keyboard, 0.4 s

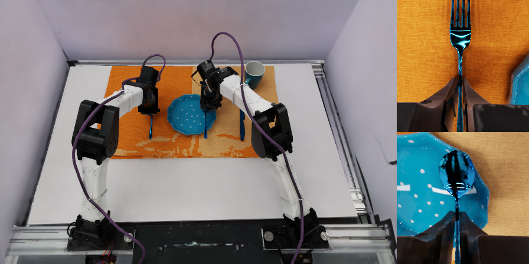R 39 910 645, -13 92 37, 99 15 -3, 5. L -178 942 649, -2 88 47, 100 1 2, 4. Camera 964, 1 86 51, 100 -1 0

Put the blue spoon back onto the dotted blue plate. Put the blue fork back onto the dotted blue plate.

R> f12 x5 L> x4
